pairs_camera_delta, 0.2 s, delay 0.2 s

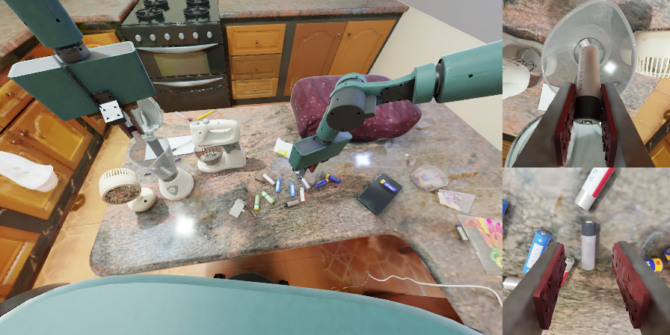R 179 10 543, -1 55 84, 92 -33 23, 28. L -252 -81 364, 0 56 83, -87 41 -27, 14. Base. Head 5 57. Camera 523, 1 -55 -83

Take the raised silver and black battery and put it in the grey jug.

R: position x=-1 y=+17 z=+28 rotation rx=+0.4 ry=+0.0 rz=+0.6 grip=+1 | L: position x=+5 y=+28 z=+49 rotation rx=+0.3 ry=+0.2 rz=+0.1 grip=-14 | base forward=+0 left=+0 turn_left=+0.0
